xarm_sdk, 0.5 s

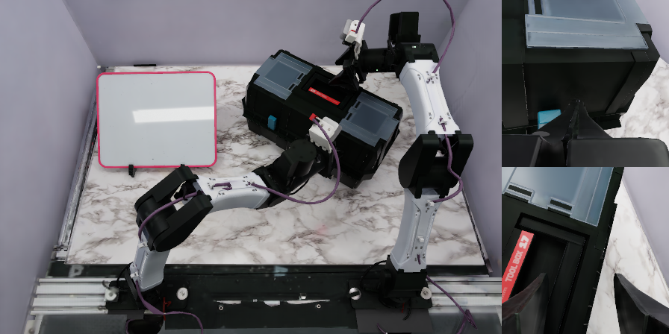R 530 -184 241, 38 82 -43, 92 -32 21, 60. L 318 -180 172, 63 -76 -14, -72 -64 26, 0. Camera -157 43 956, 48 0 -88, 0 -100 0
right.set_servo_cartesian([529.6, -183.5, 240.7, 154.4, -61.2, 93.5])
right.set_gripper_position(536)
left.set_servo_cartesian([317.8, -180.2, 171.7, 118.5, -72.7, 12.2])
left.set_gripper_position(0)

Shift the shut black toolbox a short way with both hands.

right.set_servo_cartesian([514.6, -197.6, 253.7, 177.8, -64.5, 61.2])
right.set_gripper_position(625)
left.set_servo_cartesian([312.1, -170.9, 175.8, 124.1, -74.7, 4.8])
